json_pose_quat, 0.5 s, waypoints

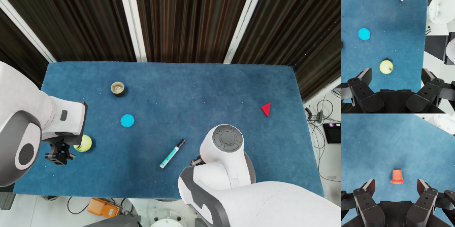R 329 -142 80, 2 -1 -100, -47 88 -2, 72. L 326 253 316, -1 -1 -100, -100 -1 1, 85. Camera 189 -17 897, 36 2 -93, 5 -100 0
{"right": {"position": [0.329, -0.142, 0.080], "rotation": [0.007, -0.240, 0.971, -0.006], "gripper": 0.072}, "left": {"position": [0.326, 0.253, 0.316], "rotation": [0.005, 0.712, -0.702, -0.001], "gripper": 0.085}}

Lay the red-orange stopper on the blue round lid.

{"right": {"position": [0.325, -0.142, 0.024], "rotation": [-0.001, -0.244, 0.970, 0.000], "gripper": 0.065}}
